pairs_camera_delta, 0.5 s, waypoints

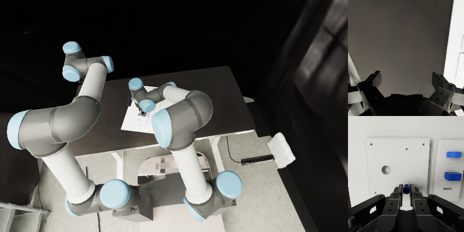R -197 -18 1237, 3 53 85, 14 -84 53, 12. L -486 -174 1140, 2 54 84, 99 11 -9, 84. Camera 1076, -2 -53 -85

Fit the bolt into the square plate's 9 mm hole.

R: position x=+0 y=+1 z=+0 grip=+13 | L: position x=+0 y=+0 z=+0 grip=+1
